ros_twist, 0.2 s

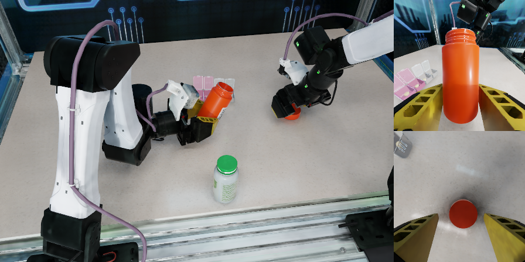R 352 -206 28, 39 13 -91, 33 -94 1, 78. L 310 25 70, 26 -96 -10, -97 -26 0, 52. Camera -294 136 620, 71 -9 -70, -14 -99 -1

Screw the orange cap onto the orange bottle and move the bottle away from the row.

right_twist: {linear: {x: 0.001, y: 0.001, z: -0.045}, angular: {x: 0.00, y: -0.01, z: 0.00}}
right_gripper: {position: 0.078}
left_twist: {linear: {x: -0.001, y: 0.000, z: -0.002}, angular: {x: 0.01, y: 0.01, z: 0.00}}
left_gripper: {position: 0.036}
